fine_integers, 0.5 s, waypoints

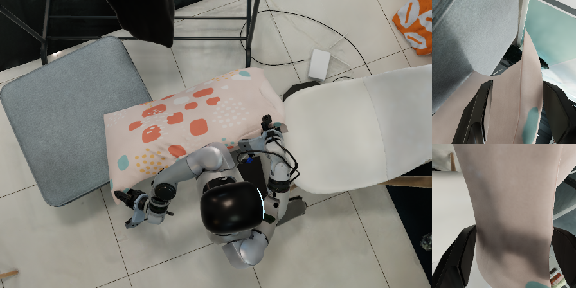R 189 217 726, 16 55 -82, -18 83 53, 71. L -359 120 587, -72 53 -44, -53 -3 85, 47. Camera -34 14 1878, 3 16 -99, 98 -21 0
18884,21683,72644,-1895,28044,8365,7065,-35880,11961,58710,14517,-19500,-14533,4708

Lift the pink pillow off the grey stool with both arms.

18922,21636,72721,-1984,27968,8465,3584,-35964,12129,58838,14438,-19408,-14608,0
